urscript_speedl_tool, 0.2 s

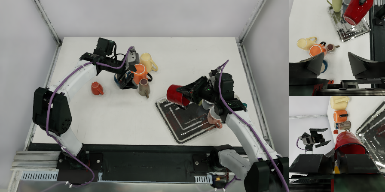R 142 740 448, -64 42 65, 34 91 -25, 7. L -55 758 526, 85 53 6, 7 0 -100, 90. Camera 940, -2 87 49, 100 2 0

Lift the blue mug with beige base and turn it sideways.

speedl(in_tool([0.026, 0.031, -0.002, -0.66, 0.25, 0.20]), a=5) # right
rq_move(255) # right
speedl(in_tool([-0.043, -0.066, -0.026, 0.30, -0.38, -0.36]), a=5) # left
rq_move(0) # left
